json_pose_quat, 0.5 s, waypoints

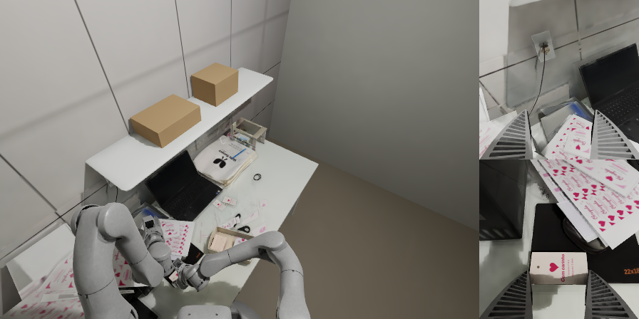R 325 196 42, 28 37 -89, 79 -61 0, 86. L 469 353 328, 70 52 -49, 49 -85 -20, 99. Camera -63 -61 1311, 70 -3 -72, -1 -100 3
{"right": {"position": [0.325, 0.196, 0.042], "rotation": [0.105, -0.872, -0.429, -0.213], "gripper": 0.086}, "left": {"position": [0.469, 0.353, 0.328], "rotation": [0.215, -0.846, -0.176, -0.456], "gripper": 0.099}}

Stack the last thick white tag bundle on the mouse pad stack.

{"right": {"position": [0.327, 0.199, 0.045], "rotation": [0.109, -0.870, -0.430, -0.218], "gripper": 0.112}, "left": {"position": [0.468, 0.354, 0.329], "rotation": [0.216, -0.846, -0.177, -0.454]}}
